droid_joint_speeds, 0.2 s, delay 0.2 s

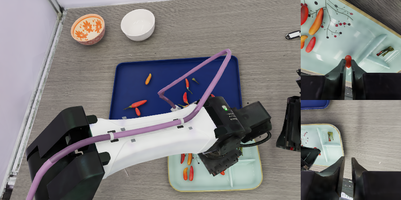R joints 32 70 48 -42 -1 36, 207 -143 103, 36 26 -90, -1 -96 -28, 12. L joints -61 112 78 -57 -9 -96, 167 -8 31, 13 10 -99, 57 -82 -1, 9. Camera 0 0 704, 44 22 -87, 10 -97 -20

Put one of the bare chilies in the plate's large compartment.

[0.00, 0.00, 0.00, 0.00, 0.00, 0.00, 0.86, 0.00, 0.00, 0.01, 0.00, 0.00, 0.00, 0.93]
